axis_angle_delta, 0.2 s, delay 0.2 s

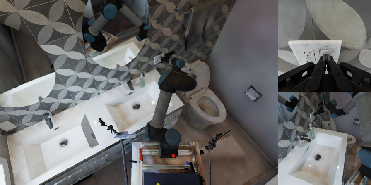R 808 14 176, 72 42 -55, 50 -86 0, 1. Camera -411 242 1472, 53 0 -85, 1 -100 0

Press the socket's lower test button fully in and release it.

position: -0.1 -0.1 0.3; rotation: -0.30 -0.93 -0.22 0.2; gripper: 0.0
